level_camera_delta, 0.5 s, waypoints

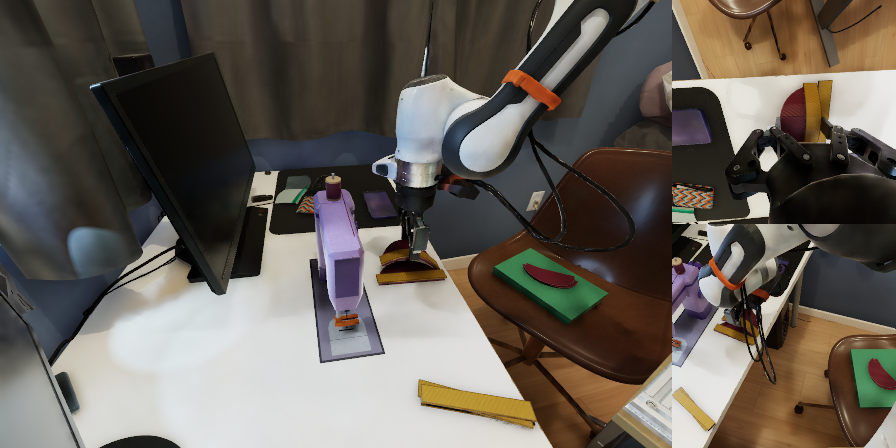R 159 416 526, 3 100 -2, 5 -2 -100, 69. Camera 460, -1 55 83, 100 2 0

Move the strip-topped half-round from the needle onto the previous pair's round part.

R488524511502496503490
